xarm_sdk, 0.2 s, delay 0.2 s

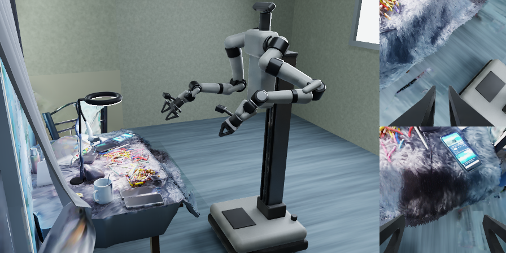R 526 -237 150, 73 -11 -67, 3 -98 20, 89. L 378 277 199, 46 -46 -76, -71 -71 0, 15. Base. Camera 1033 1786 835, -29 -89 -34, -95 31 0
right.set_servo_cartesian([525.5, -236.6, 149.6, 163.5, -45.6, 13.9])
right.set_gripper_position(840)
left.set_servo_cartesian([378.3, 276.7, 199.0, 179.9, -40.4, -44.8])
left.set_gripper_position(140)
base.move(0.0, 0.0, 0.0)

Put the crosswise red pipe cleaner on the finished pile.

right.set_servo_cartesian([525.6, -236.7, 149.7, 163.5, -45.6, 13.9])
base.move(18.4, -6.7, 0.0)
